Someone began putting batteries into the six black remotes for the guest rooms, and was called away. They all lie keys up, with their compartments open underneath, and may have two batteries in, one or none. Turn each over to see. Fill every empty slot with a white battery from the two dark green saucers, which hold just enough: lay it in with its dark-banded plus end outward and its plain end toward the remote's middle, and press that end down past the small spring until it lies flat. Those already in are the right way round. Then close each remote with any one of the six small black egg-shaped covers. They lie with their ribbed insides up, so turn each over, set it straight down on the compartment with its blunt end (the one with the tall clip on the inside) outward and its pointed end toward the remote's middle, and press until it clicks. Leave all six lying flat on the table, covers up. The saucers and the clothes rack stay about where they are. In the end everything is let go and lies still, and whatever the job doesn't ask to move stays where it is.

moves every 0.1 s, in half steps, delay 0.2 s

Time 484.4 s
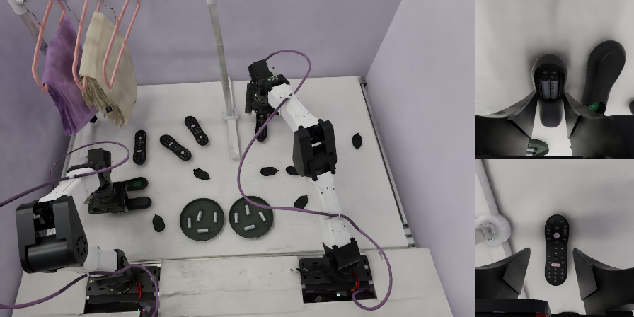C559 R518729433499585552600505494065 L403740346479598503487494599041

R509510487494502494500 L491506485487496501490
R505506492 L491508485487496501490
L491508485487496501490
L494506484487496501490
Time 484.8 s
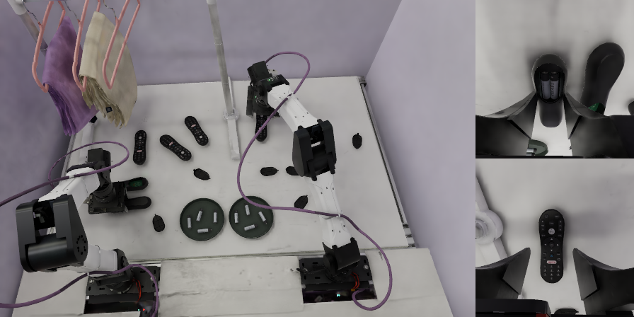C559 R519731431502587549600501493065 L402740346479598503486494599041

L496506481489496502490
L498506482490498501490
L499506483493498500490
L502504487493500500490
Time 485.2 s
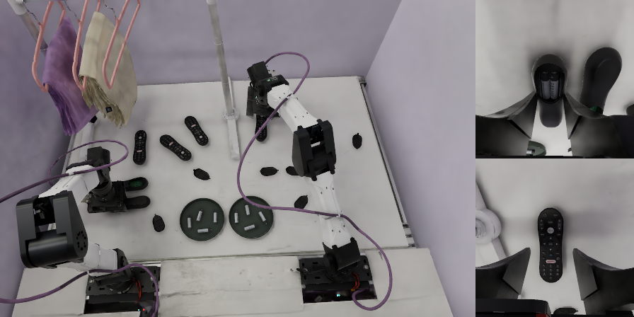C559 R520731430503587548600501493065 L401741347478598501485495599041

L503504488
L503504488
L504504491
L504504491
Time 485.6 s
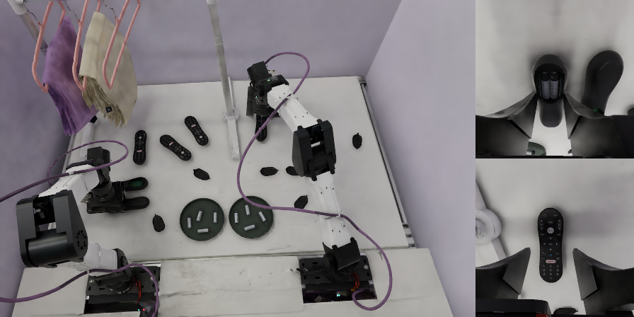C559 R520731430503587548600501493065 L401741346477597500484497599041

L503504492
L503504492
L503504492
R496506507503500502500 L503504492497500498526
R492512512 L503504492497500498526
R492526512 L503482495498500499522
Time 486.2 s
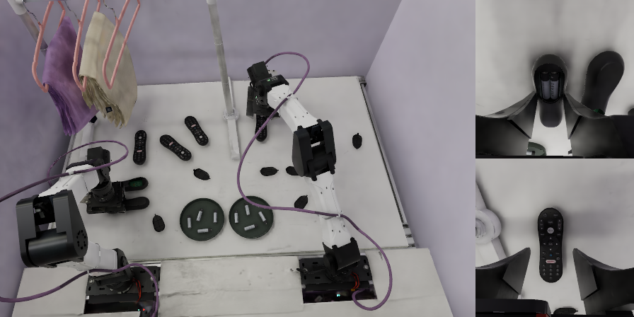C559 R519731430503587548600501493065 L401741346477597499484497599042

R493536510 L501458506
R496546502 L500438507
R499552494496500499500 L498420518509500501500
R499538494 L496432524513500502500
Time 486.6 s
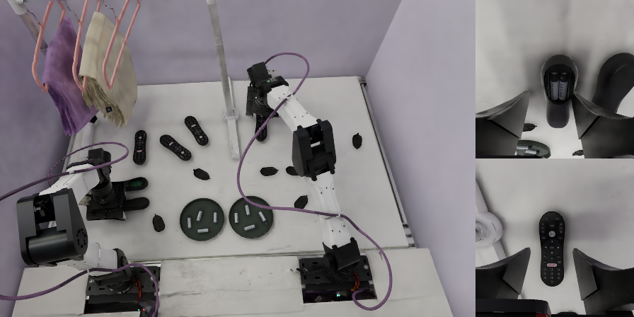C559 R519733431502587550600502493065 L402741342478597493484504599065

R495516504 L497454522513500502500
R494510506 L497474515511500502500
R496510502 L498480518512500500500
R496512502 L497480522513500502500
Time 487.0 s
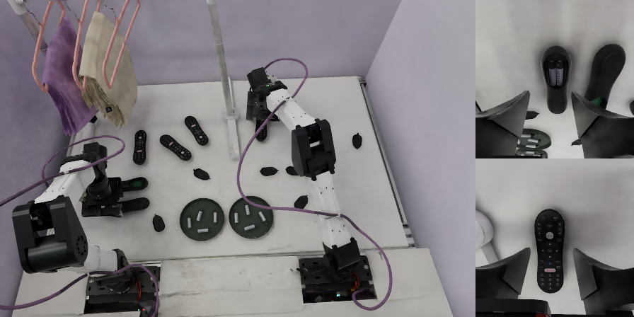C559 R519737430503588548600501493065 L402734342478597493484504599065

R494512501 L495480526513500502500
R496512499 L498482525513500502500
R497510498 L497486522512500500500
R497508498 L499492516507500500500
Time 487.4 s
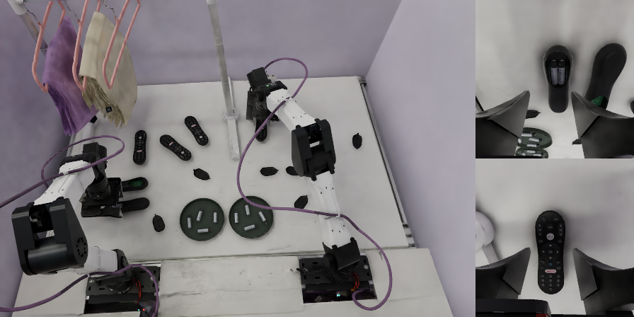C559 R519737431503587549600501493065 L402733342478597494484503599065

R498504499 L500496512
L502500508
L501502506
L501502503
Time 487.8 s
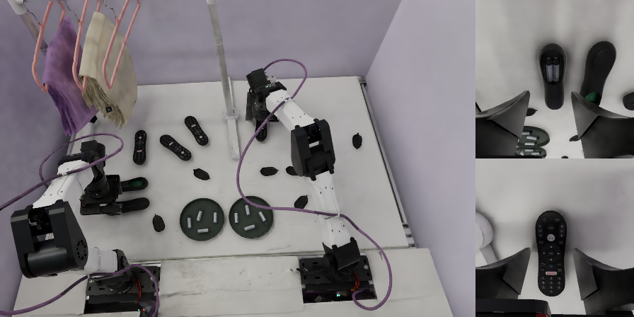C559 R519738431503587548600501493065 L401731344478597497484500599065

hold
hold
hold
hold
hold
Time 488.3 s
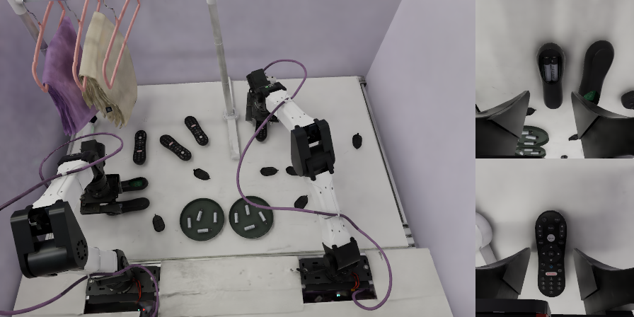C559 R519739431503588548600501493065 L401731344478597497484499599065

hold
R500498500502500501460 L515494503509504494514
R500498500500500500460 L530486505520508487514
R500498500501500498471 L555472512539514477510
R500496500501500498487 L572464511551520469500
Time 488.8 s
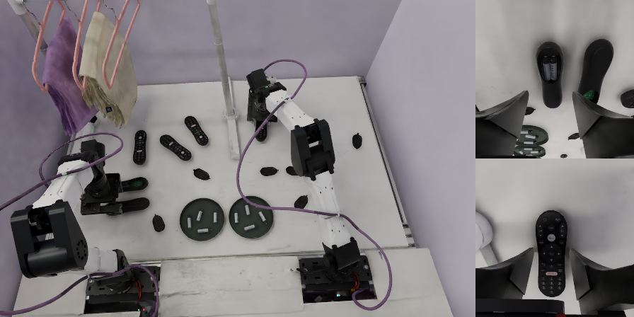C559 R519739431502588548600501493047 L402731345479598499484497599074

R500498500501500498487 L595456519562528457500
R500498500501500498487 L609452530568536451500
R500482500 L618444543573544447500
R501468498502500501490 L621434552578550446500
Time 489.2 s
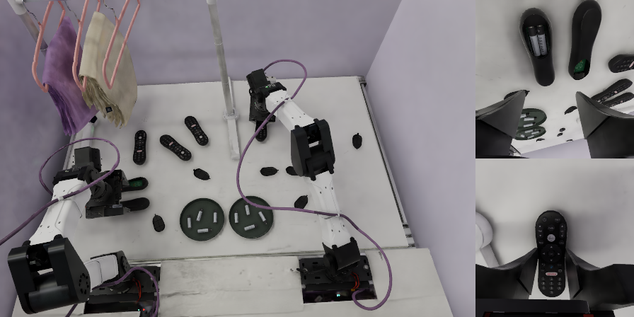C559 R519739431502588548600501493040 L411724347494596526489474596079

R494448487506502509490 L615420558580554450500
R488430478510504518490 L609412559584556455500
R458404494525508542490 L602406552584556462500
R427380529544510564490 L595402545587556466500
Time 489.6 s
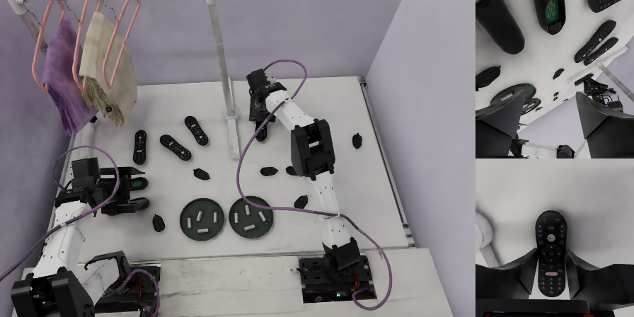C559 R519739430502588548600502492040 L425716353522581555495445583079

R398350543558512587490 L588406533583554471500
R386332540562510602490 L582408525581552474500
R384316503558502616490 L578420515574552479500
R385298475555496624490 L575428506570550481500
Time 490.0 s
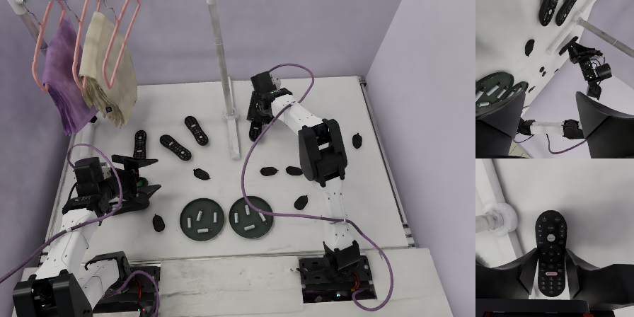C559 R513731427485581557596526488040 L437706360547553571501420559079

R393290440550486628490 L572434499567550484500
R401284417547478626490 L572436492567552484500
R412292390542468623490 L574440486566554486500
R425304370538460618490 L572444480566554486500
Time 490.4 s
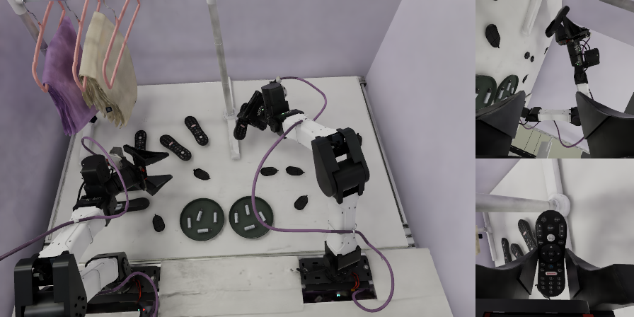C559 R501716418453555569571570492040 L447699363566529569504407535079

R435344339527452606490 L574452474563556488500
R448380311516446596490 L575456470561558490500
R458424318506448575490 L586478485546558492500
R465452337501452558490 L599494502534554491500
